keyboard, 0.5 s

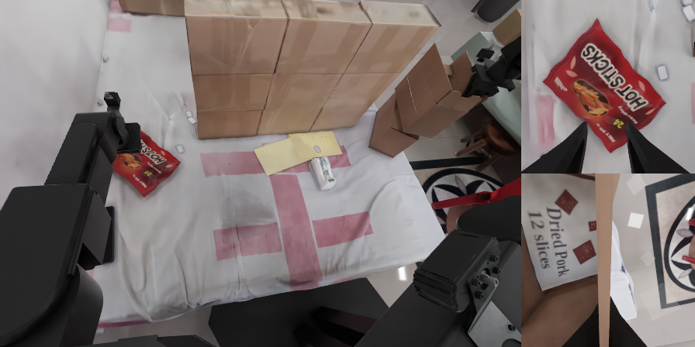R 699 422 502, 1 100 0, 99 -1 -14, 2. L -261 573 330, -6 94 33, 98 0 19, 38. Base. Camera 711, 15 89 43, 99 -17 0

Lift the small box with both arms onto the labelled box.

R> d1 f14 x2 L> z2
